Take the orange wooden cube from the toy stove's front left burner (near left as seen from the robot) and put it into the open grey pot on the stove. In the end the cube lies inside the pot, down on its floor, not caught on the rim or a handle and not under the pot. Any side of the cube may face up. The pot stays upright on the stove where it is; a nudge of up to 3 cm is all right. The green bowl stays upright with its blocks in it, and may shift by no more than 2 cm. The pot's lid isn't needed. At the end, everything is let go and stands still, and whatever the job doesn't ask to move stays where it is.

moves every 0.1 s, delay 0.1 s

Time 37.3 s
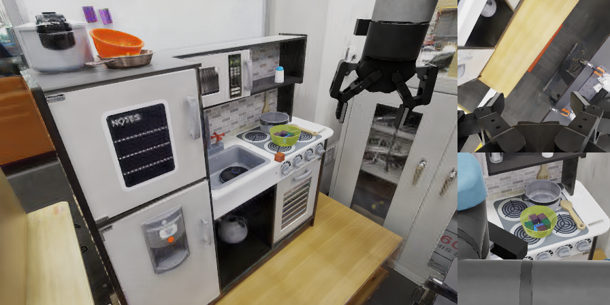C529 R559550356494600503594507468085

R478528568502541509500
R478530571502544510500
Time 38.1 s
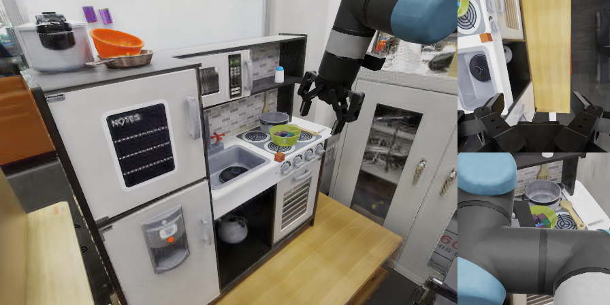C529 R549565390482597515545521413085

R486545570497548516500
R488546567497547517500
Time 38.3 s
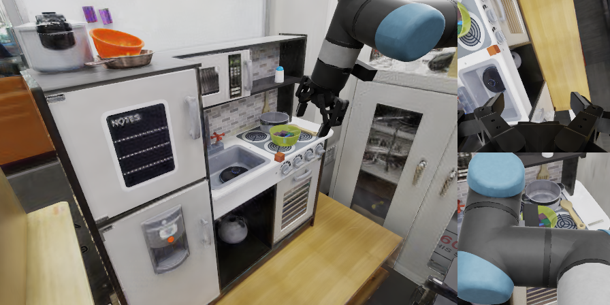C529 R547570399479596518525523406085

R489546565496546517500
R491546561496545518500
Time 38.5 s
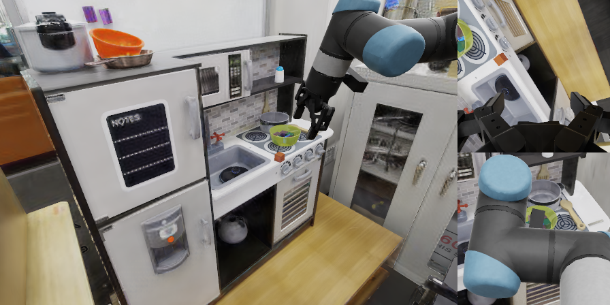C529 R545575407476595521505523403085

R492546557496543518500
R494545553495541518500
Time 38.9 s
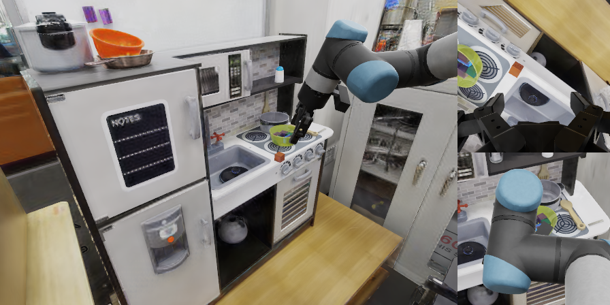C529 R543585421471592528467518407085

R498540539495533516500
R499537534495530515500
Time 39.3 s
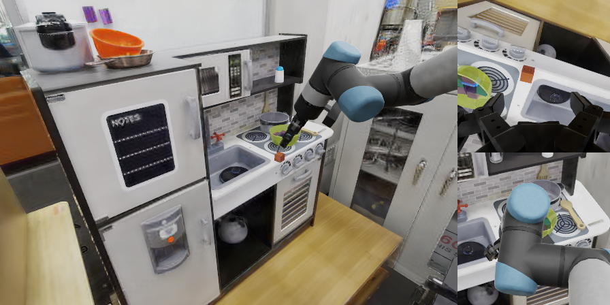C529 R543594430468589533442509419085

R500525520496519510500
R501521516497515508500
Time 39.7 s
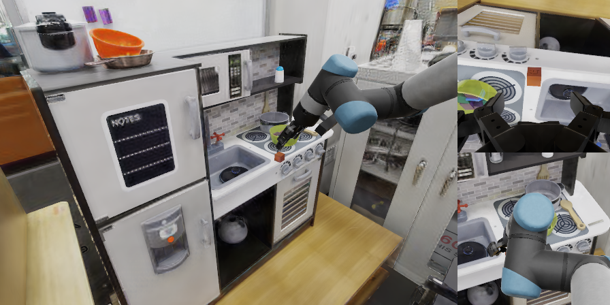C529 R542599435466587536430502429085

R501507504499504502500
R501505502
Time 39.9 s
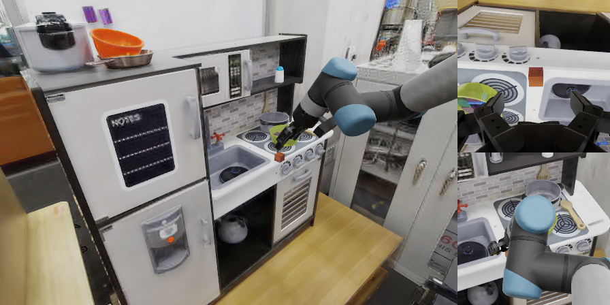C529 R542600436465586536428501430085

R501504501
R501503500
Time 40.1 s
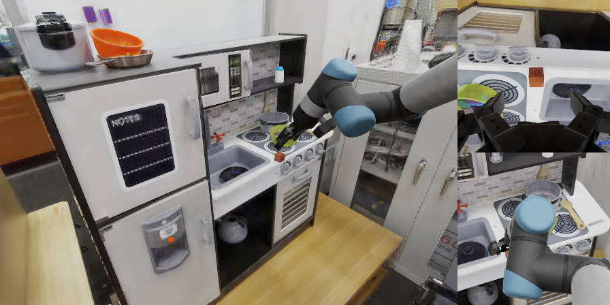C529 R542601436465586536428500431085

R501502500
R501502500
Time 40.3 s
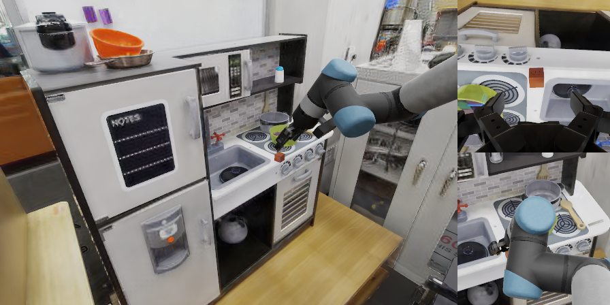C529 R542601436465586536428500431085

hold
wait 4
R501505499500499500467
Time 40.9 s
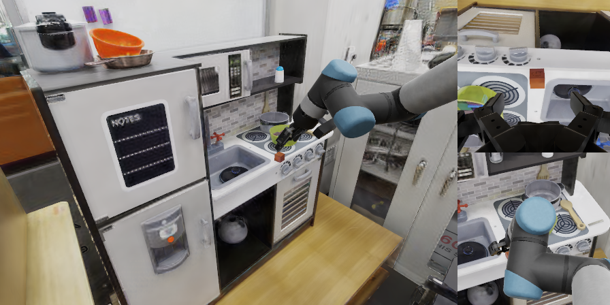C529 R543601436466587536427500431085

R502509498499499500467
R503513497499498500467
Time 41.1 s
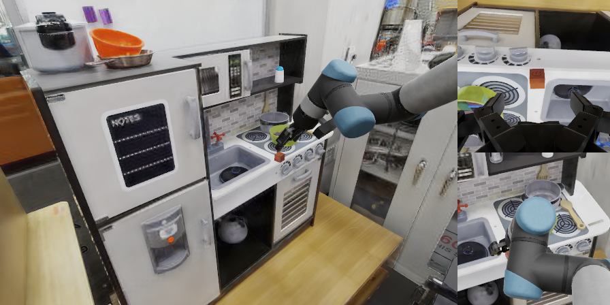C529 R543602436466587536428500431084

R503515497
R502512497500498500482
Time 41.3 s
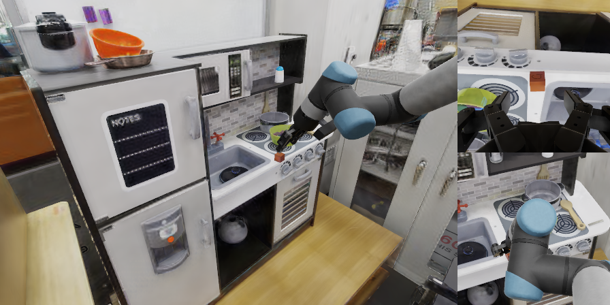C529 R543603436465587536428500431054

R500511499
R498510501
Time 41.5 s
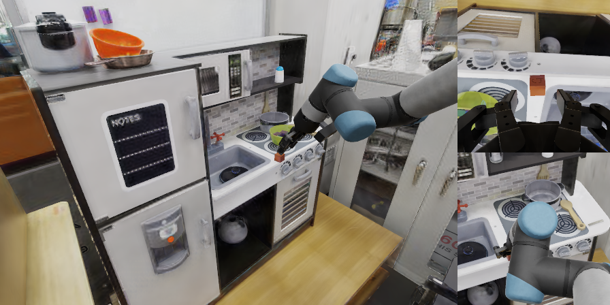C529 R543605435465587535428500430052

R497510503
R496510503
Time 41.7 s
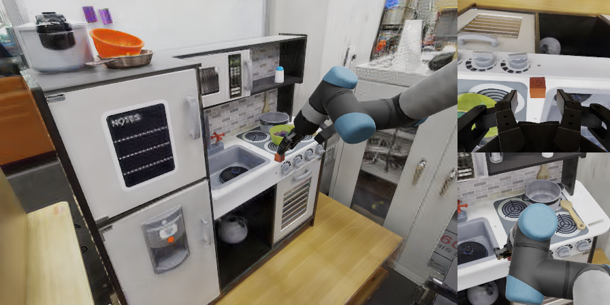C529 R543606435465587535429500430052

R496510503
R495508503
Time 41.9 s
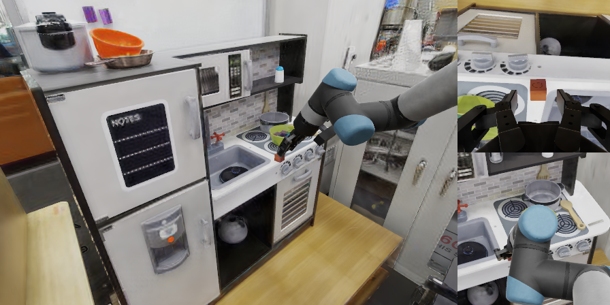C529 R543607436465587535429500430052

R495507503
R495506503
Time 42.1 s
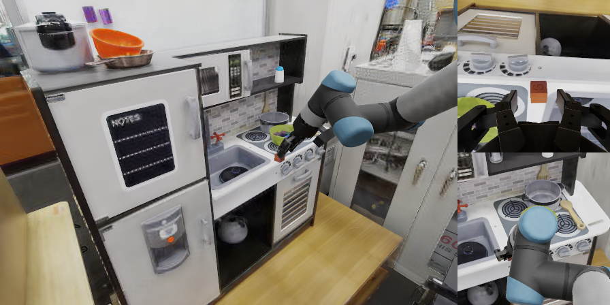C529 R543609436465587535429500430052

R495505503
R495504503
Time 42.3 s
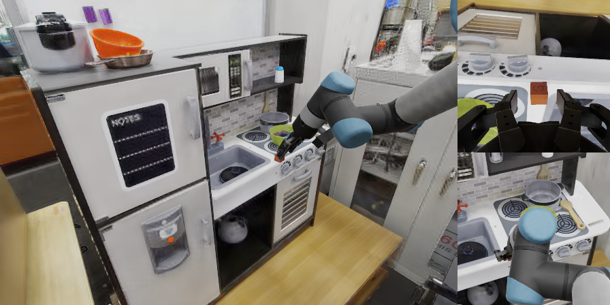C529 R543610437465587535429500430052

R495504503
R495503502
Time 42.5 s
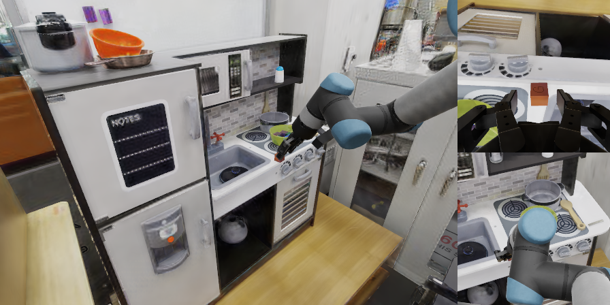C529 R543610437465587535429500430052

R495503502
R495502502
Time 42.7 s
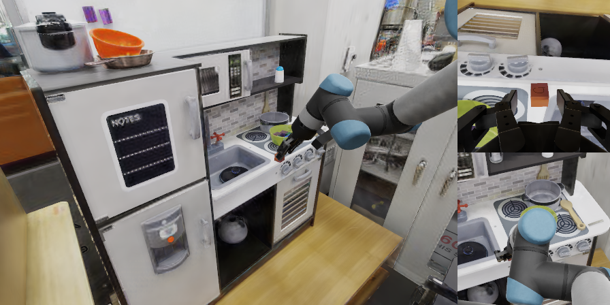C529 R542611437465587535429500430052

R495502501
R495502501
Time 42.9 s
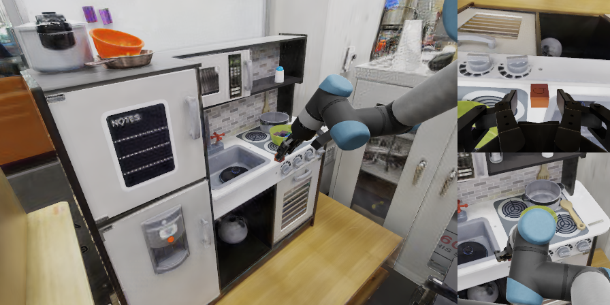C529 R542611437465587535429500430052

R495502501
R495502502
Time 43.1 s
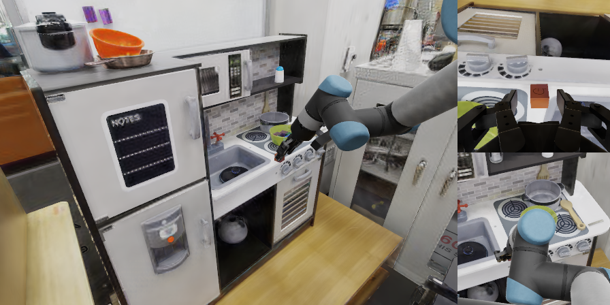C529 R542612437465587535429500430052

R496502502
R496502502
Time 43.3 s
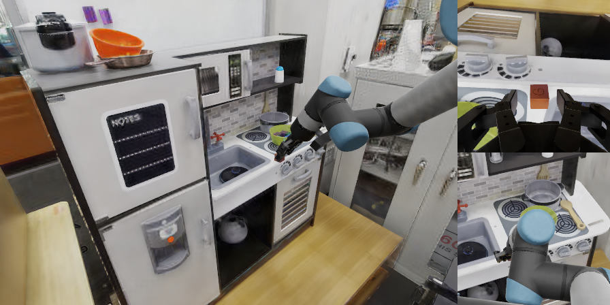C529 R542612438465587535429500430052

R496502502
R495502502
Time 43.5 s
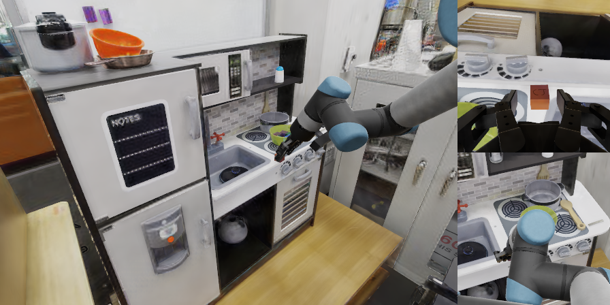C529 R542613438465587535429500430052

R496501501500500500460
R496500501500500500460
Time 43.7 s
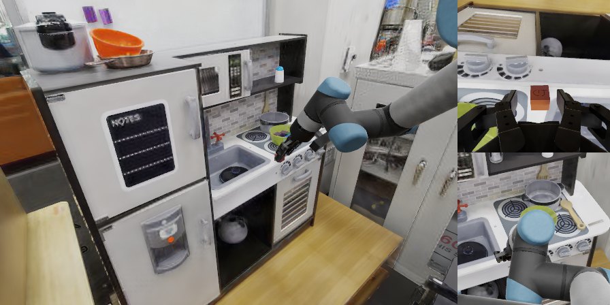C529 R542613438465587535429500430052

R496499500500500500460
R497499500
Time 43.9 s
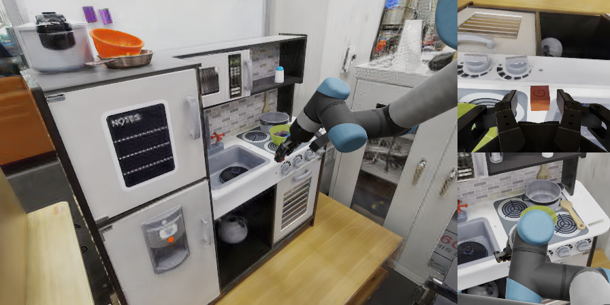C529 R542613438465587535429500430036

R497499500500500500463
R497499500500500500477
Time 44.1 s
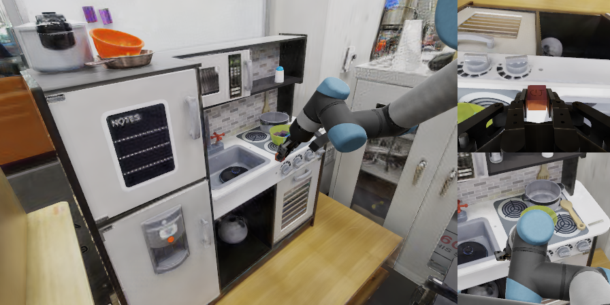C529 R541613438465587535429500430023

R498500500500500500476
R498500500500500500476
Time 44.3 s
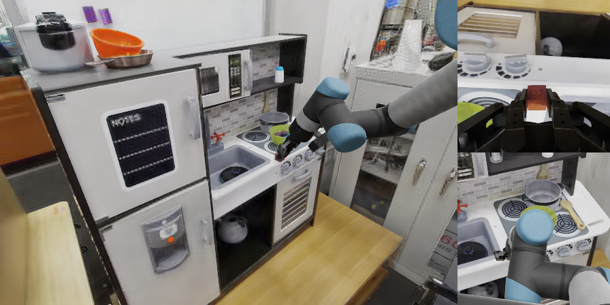C529 R541613438465587535429500430023

hold
hold
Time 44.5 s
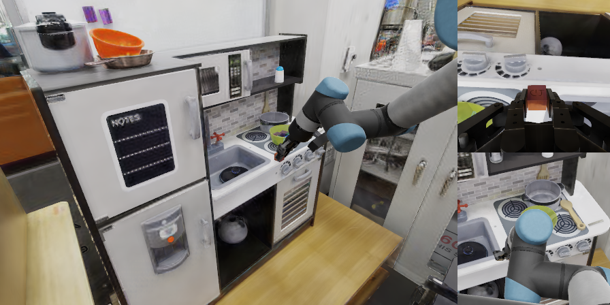C529 R540613438465587535429500430023

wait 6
R502477504
R503454509
R506438525502502502490
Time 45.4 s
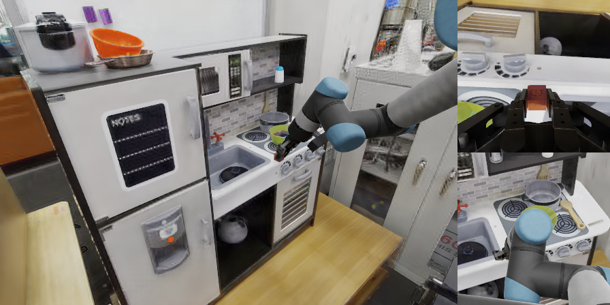C529 R540611438465587535429500430023

R508428540505503504490
R508442537505503504490
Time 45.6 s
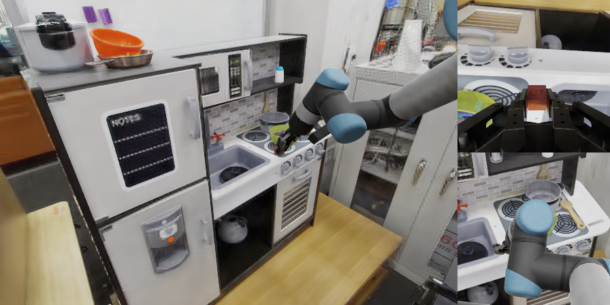C529 R541604442465587536428500430023

R506458528504503504490
R505474517503502502490
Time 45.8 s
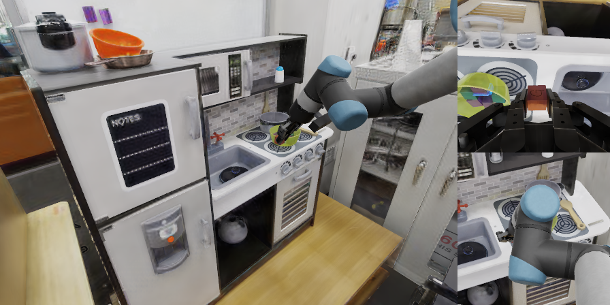C529 R542598445464586537428500431023

R503484509
R502490505
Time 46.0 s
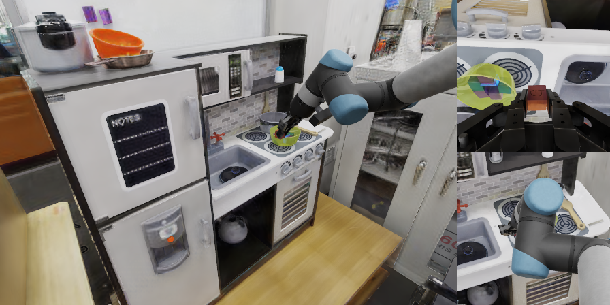C529 R542595448464585539427500432023

R502493503
R502495502
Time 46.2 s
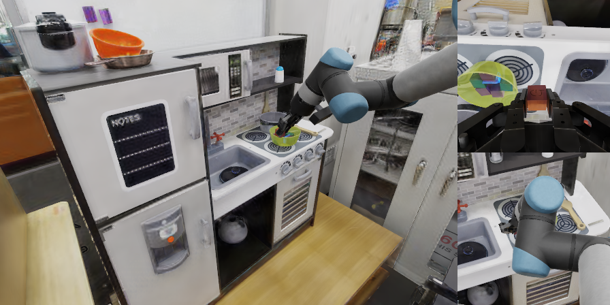C529 R542594448464584539427500432023

R501496501
R501498500
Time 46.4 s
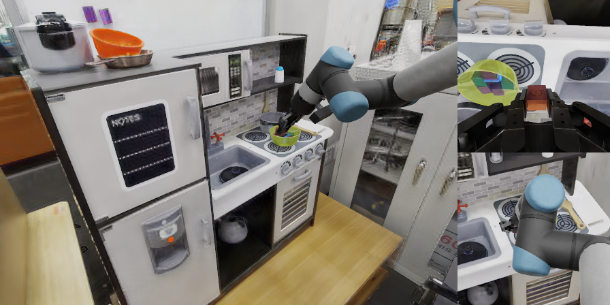C529 R543593449464584540427500432023

hold
hold
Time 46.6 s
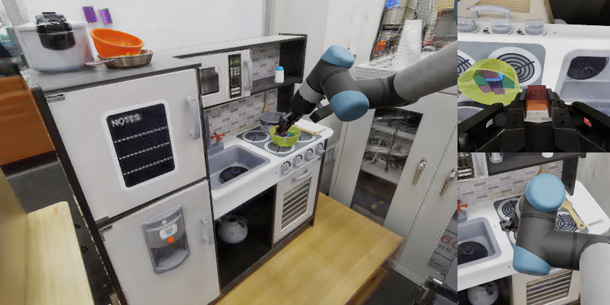C529 R543593449464584540426500432023

hold
R500502499
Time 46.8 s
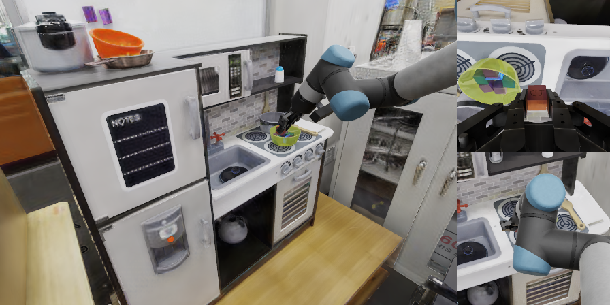C529 R543593449464584540426500432023

R500502499
R500502499
R500502499
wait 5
R500500508
R502498527501501501490
R505497554502502502490
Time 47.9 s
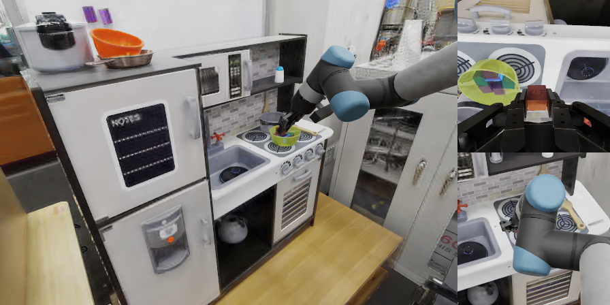C529 R543593449464584540426500432023

R510496582503503503490
R515497604504503504490
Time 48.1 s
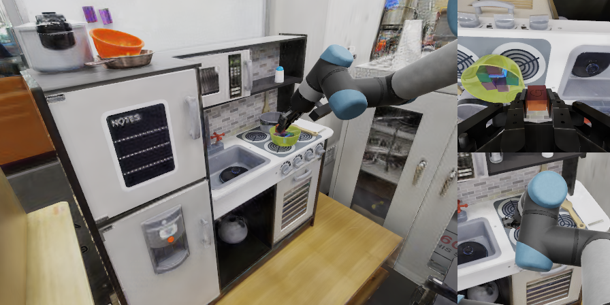C529 R543592456463583541426501433023

R520499616504504505490
R523502615504504505490
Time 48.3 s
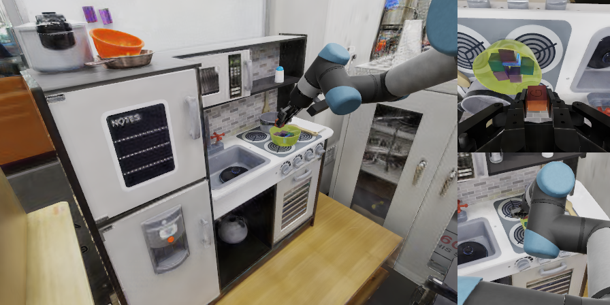C529 R545592469462582543425501434023

R524504603504504504490
R520505580503503503490
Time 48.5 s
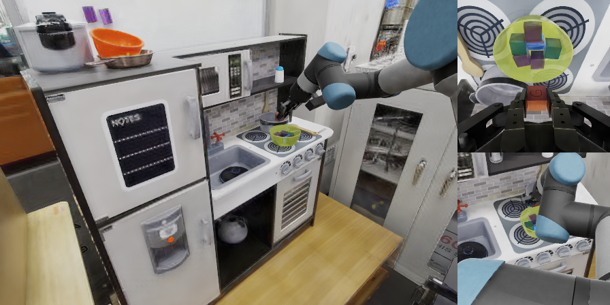C529 R548592483462580545424500435023

R515505553502502502490
R509504531
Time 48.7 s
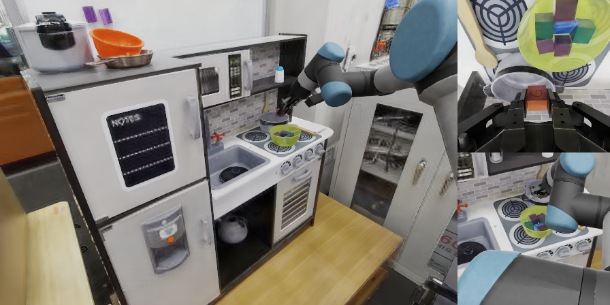C529 R551592492461579547423500436023

R505503516
R503502508
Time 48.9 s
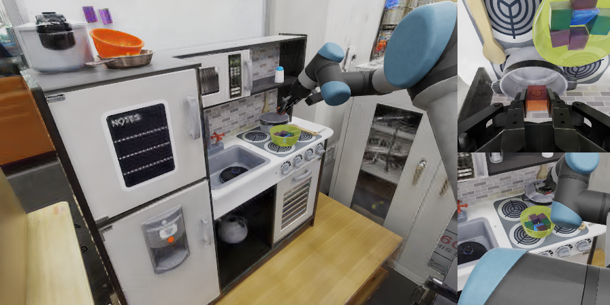C529 R552592495461579548423500436023

R501502504
R501502502
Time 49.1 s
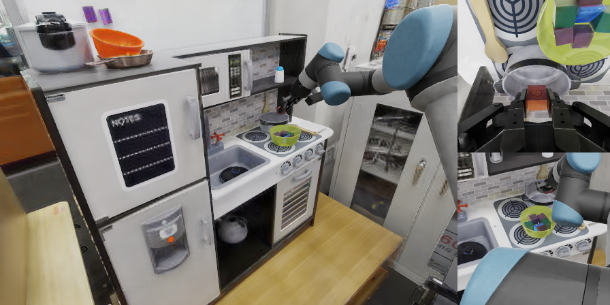C529 R552592496461579548423500436023

hold
hold
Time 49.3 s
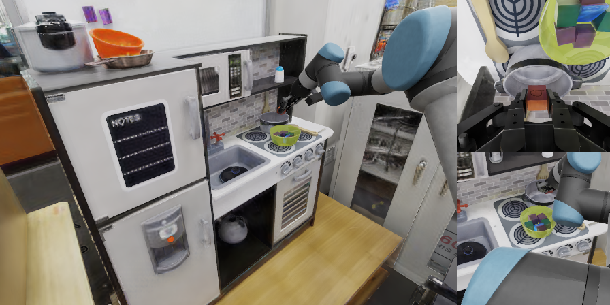C529 R552593497461579548423500436023

hold
hold
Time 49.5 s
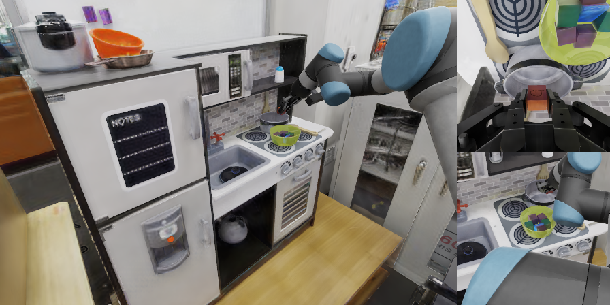C529 R552593497461579547423500436023

hold
R497504502
R494508505
R491512508
R489515511
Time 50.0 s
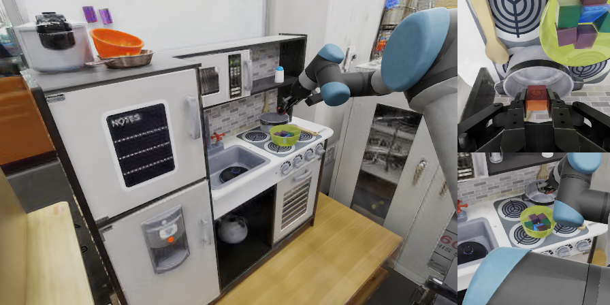C529 R552594497461579547423500437023

R487516512
R487517513
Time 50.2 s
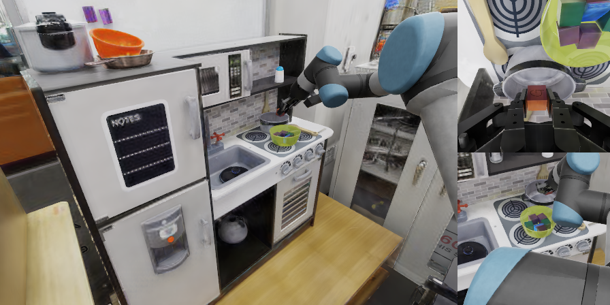C529 R551596499461579547423500437023

R486517513
R487517512
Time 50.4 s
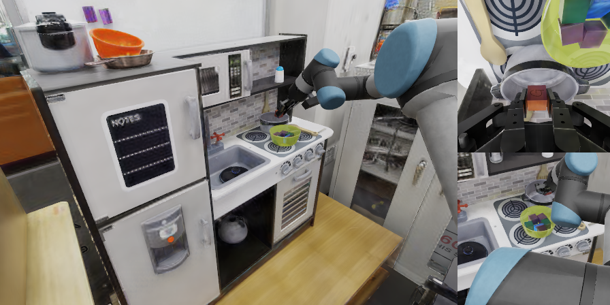C529 R550598500461579547423500437023

R487516511
R488515510
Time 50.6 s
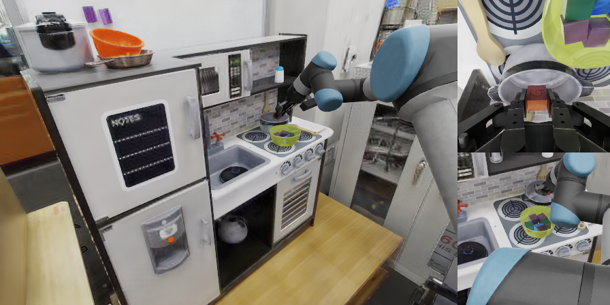C529 R548600502461579547423500437023

R489514509
R490513508
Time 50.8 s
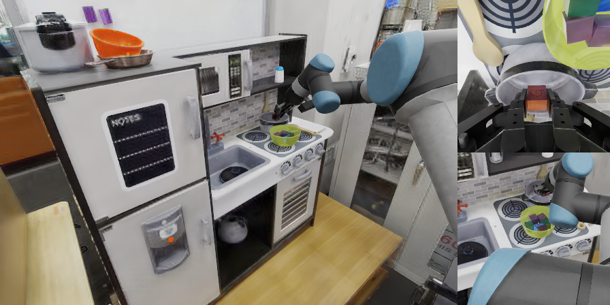C529 R548602503461579547423500437023

R491511507
R491510506
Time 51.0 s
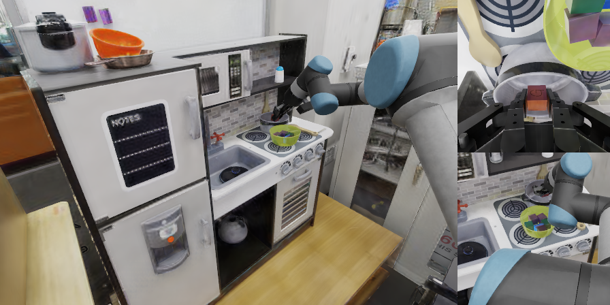C529 R547604504461579547423500437023

R492509506
R492508505
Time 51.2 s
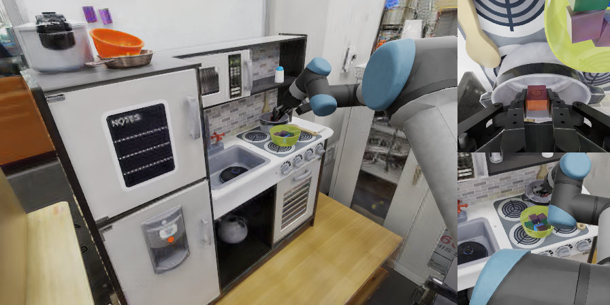C529 R546605505461579547423500437023

R492508505
R493507504
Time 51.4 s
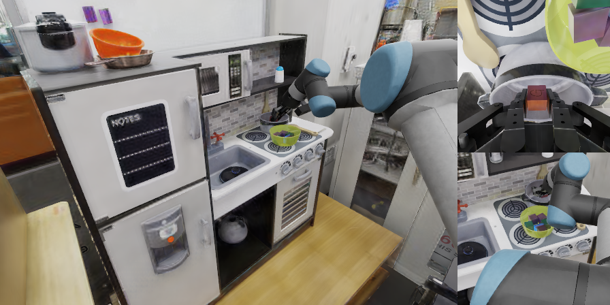C529 R546606505461579547423500437023

R493506504
R494505503
